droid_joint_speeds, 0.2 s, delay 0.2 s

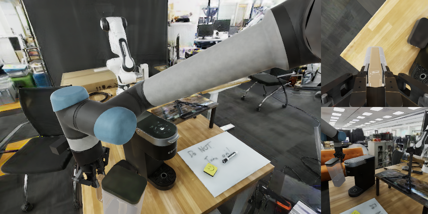R joints -157 -62 91 -119 -90 -7, 535 378 248, 0 0 -100, 50 -87 0, 21. Camera 156 415 682, 68 -54 -49, -63 -77 -3

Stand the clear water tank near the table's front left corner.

[0.00, 0.09, -0.10, 0.01, 0.00, 0.00, 1.00]
